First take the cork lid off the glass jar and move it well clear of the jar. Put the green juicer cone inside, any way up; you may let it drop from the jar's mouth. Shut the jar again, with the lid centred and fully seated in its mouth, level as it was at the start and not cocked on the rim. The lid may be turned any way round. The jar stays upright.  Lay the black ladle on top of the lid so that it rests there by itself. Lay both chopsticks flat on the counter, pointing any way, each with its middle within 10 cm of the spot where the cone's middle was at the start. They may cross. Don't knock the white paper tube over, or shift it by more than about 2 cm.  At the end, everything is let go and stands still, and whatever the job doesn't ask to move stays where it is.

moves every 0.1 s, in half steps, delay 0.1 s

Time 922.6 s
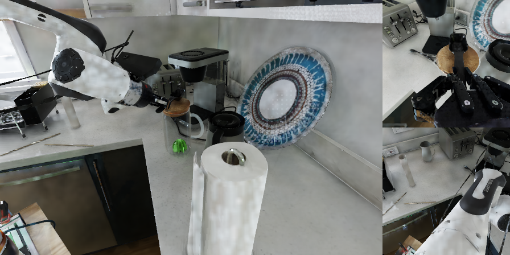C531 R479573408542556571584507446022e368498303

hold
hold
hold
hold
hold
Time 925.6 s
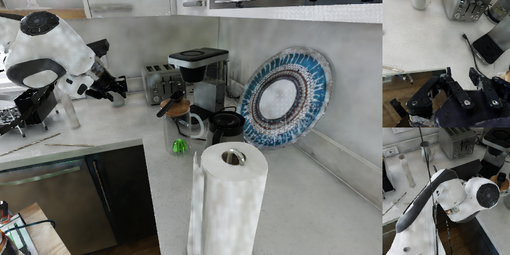C531 R433571421509574567597479511044e351502292

R409552488474466491500
R419550485475470492500
R417552486474468491500
R415556486474466488500
R425554485475470489500
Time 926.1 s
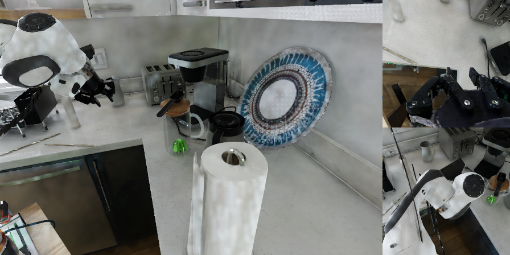C531 R418576424500580560591475533044e350503292

R423560487474468488500
R422564488472466489500
R433560486474470491500
R432564487472468489500
R430566489471466488500
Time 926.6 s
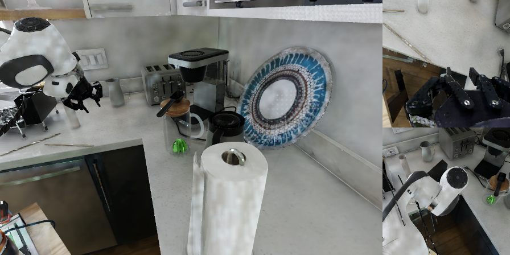C531 R404583427495586551580473553044e351502292

R438560489472470489500
R434562493472470489500
R434562496471466488500
R442556494472470489500
R439558496472468489500
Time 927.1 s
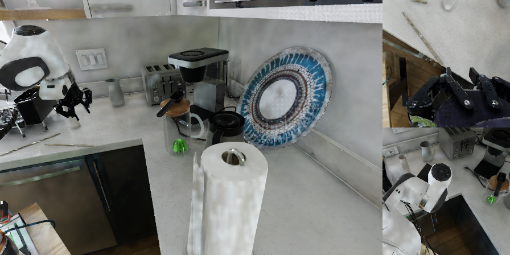C531 R390592428493592539565475571044e353501296

R439562496471466488500
R446556496472470489500
R444560495472470489500
R442564497471468488500
R451558495472470489500
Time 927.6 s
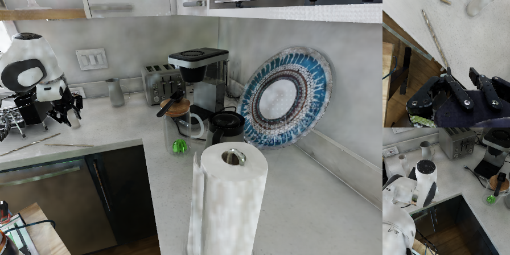C531 R378600431492596528548479585044e356499304

R446562496471468488500
R445566497471466488500
R454560495472470489500
R449564496471470488500
R454564495471470488500
